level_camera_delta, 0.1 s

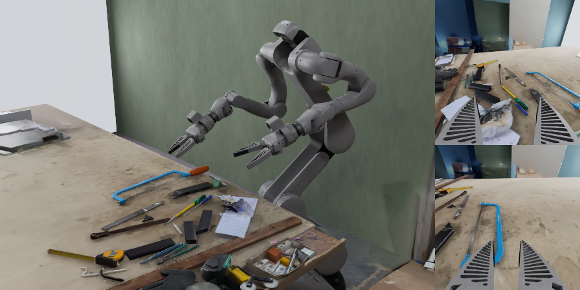R -198 743 1929, -68 52 -52, -61 0 79, 53. L 98 652 1613, -86 39 -33, -36 0 93, 119. Camera 835, 0 34 94, 100 0 0

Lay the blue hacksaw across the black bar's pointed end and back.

R483514473500495499501 L500500500500500500499
